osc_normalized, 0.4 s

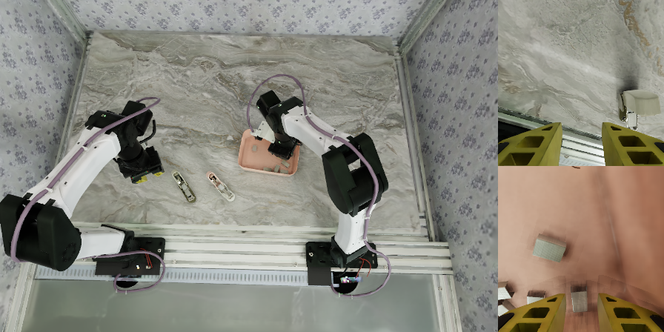R 311 -149 27, 2 -16 -99, 90 -43 8, 22. L 196 240 98, -15 -7 -99, 44 -90 0, 27. Camera -31 -37 909, 31 0 -95, 3 -100 0

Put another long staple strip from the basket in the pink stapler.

[0.001, -0.003, -0.001, 0.000, 0.000, 0.000, 0.55, 0.003, -0.001, -0.002, 0.000, 0.000, 0.000, 0.42]
